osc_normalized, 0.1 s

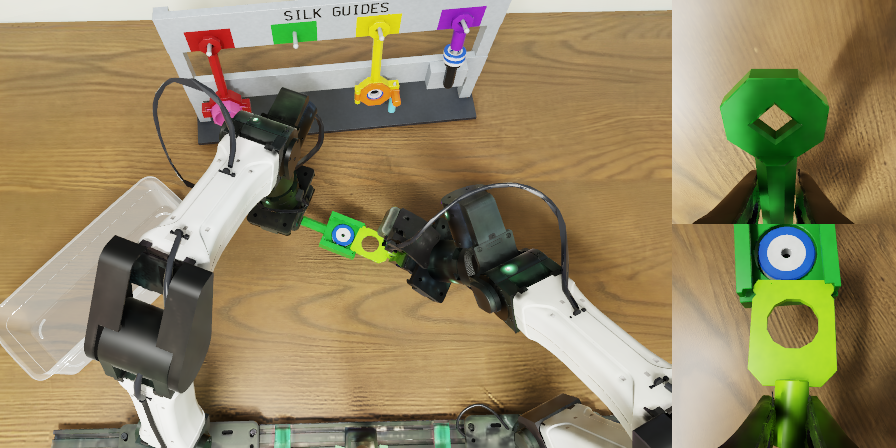R 264 -64 94, 30 54 -79, 89 -46 3, 15. L 333 97 83, -2 -10 -99, 93 -38 2, 14. Camera 43 39 904, 32 -1 -95, -2 -100 0

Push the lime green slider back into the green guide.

[0.008, 0.020, 0.023, 0.019, -0.010, 0.016, 1.00, -0.011, -0.018, 0.002, -0.018, 0.003, -0.008, 1.00]
